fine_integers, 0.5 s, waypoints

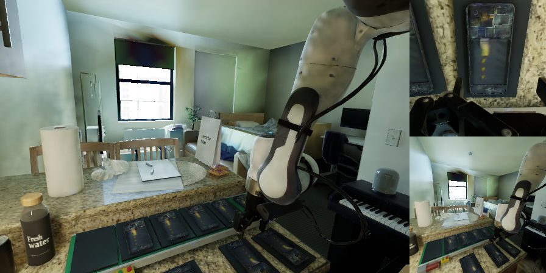R 403 42 106, 9 0 -100, 2 100 0, 89. Camera -20 470 547, 85 -48 -20, -48 -87 4
40312,4211,10634,362,30502,49,8860

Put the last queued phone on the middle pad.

39023,3796,11448,225,30738,-46,8860
